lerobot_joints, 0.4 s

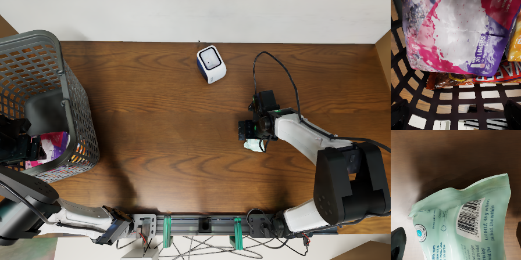R joints 10 101 53 -32 2 11, 320 -194 27, 19 0 -98, 1 -100 0, 90. L joints 52 106 91 -78 -5 40, 192 519 158, -10 2 -99, 21 -98 -4, 78. Camera 63 34 789, 33 -1 -94, 0 -100 1
{"right_j1.pos": 10.3, "right_j2.pos": 101.4, "right_j3.pos": 53.4, "right_j4.pos": -31.5, "right_j5.pos": 1.7, "right_j6.pos": 11.3, "right_grip.pos": 93, "left_j1.pos": 51.7, "left_j2.pos": 105.9, "left_j3.pos": 90.6, "left_j4.pos": -78.1, "left_j5.pos": -4.6, "left_j6.pos": 39.5, "left_grip.pos": 80}

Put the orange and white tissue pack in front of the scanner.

{"right_j1.pos": 10.3, "right_j2.pos": 101.1, "right_j3.pos": 53.2, "right_j4.pos": -31.4, "right_j5.pos": 1.7, "right_j6.pos": 11.4, "right_grip.pos": 94, "left_j1.pos": 51.3, "left_j2.pos": 109.3, "left_j3.pos": 80.5, "left_j4.pos": -71.7, "left_j5.pos": -10.8, "left_j6.pos": 37.9, "left_grip.pos": 65}
